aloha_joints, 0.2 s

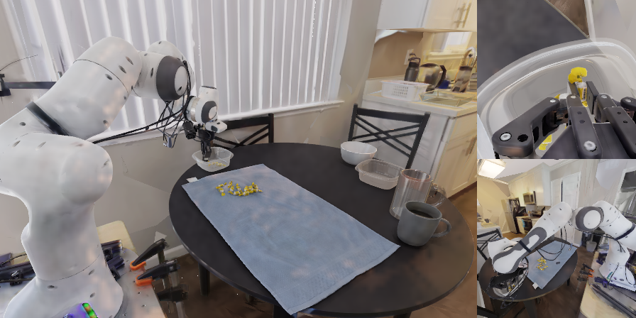R joints 37 55 7 -73 2 130 56, 550 521 24, -5 12 -99, 28 96 10, 14. Camera 58 -499 528, 51 76 -40, 83 -55 0
[0.640, 0.966, 0.128, -1.270, 0.032, 2.274, 0.984, 0.16]

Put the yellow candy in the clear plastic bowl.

[0.635, 0.933, 0.130, -1.294, 0.033, 2.272, 0.982, 0.36]
